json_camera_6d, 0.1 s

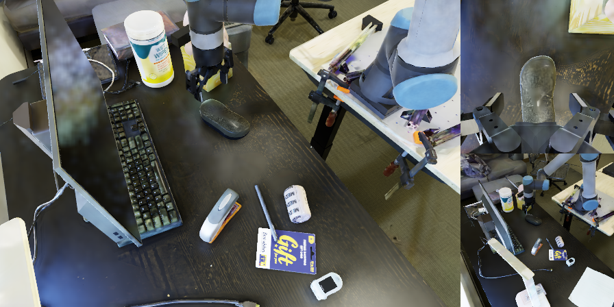R -50 -174 840, 2 57 82, 70 -60 40, 85. Camera 718, -2 -57 -82
{"arm": {"position": [-0.050, -0.174, 0.840], "rotation": [-0.718, -0.567, 0.404, 0.696, -0.598, 0.398], "gripper": 0.085}}

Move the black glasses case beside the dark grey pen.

{"arm": {"position": [-0.020, -0.121, 0.869], "rotation": [-0.765, -0.520, 0.380, 0.644, -0.639, 0.421], "gripper": 0.085}}
